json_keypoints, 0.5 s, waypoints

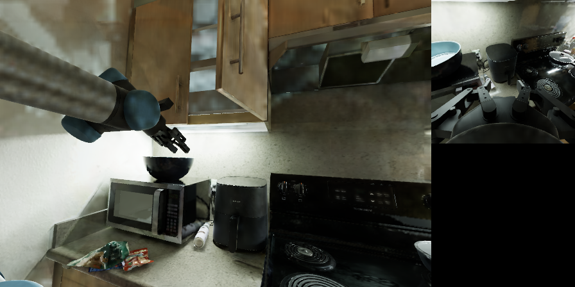R 423 38 439, 76 -30 -58, -36 -93 1, 63. Camera -92 -301 420, 93 37 7, 37 -93 4
{"arm": {"points": [332.1, 73.4, 508.9, 437.6, 76.1, 438.5, 407.9, -0.9, 439.4]}}

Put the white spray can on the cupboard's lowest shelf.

{"arm": {"points": [387.2, 22.6, 372.0, 475.1, 66.3, 291.5, 478.1, -16.2, 292.4]}}
